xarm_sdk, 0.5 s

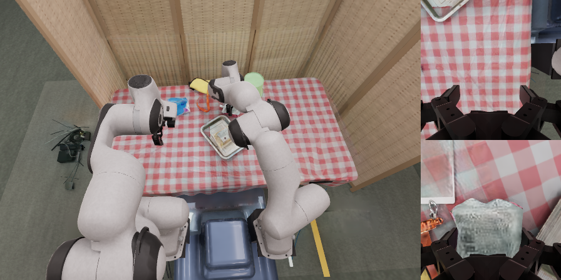R 659 -97 17, -17 -12 -98, -92 37 12, 85. L 329 250 310, 0 1 -100, -100 1 0, 85. Camera -134 43 1132, 46 0 -89, -2 -100 -1
right.set_servo_cartesian([659.1, -96.9, 16.6, 173.0, -9.9, -110.4])
right.set_gripper_position(848)
left.set_servo_cartesian([328.9, 249.7, 310.1, -179.8, 0.3, -90.7])
left.set_gripper_position(849)

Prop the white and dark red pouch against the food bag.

right.set_servo_cartesian([659.9, -96.6, 18.8, 172.9, -9.7, -110.1])
right.set_gripper_position(808)
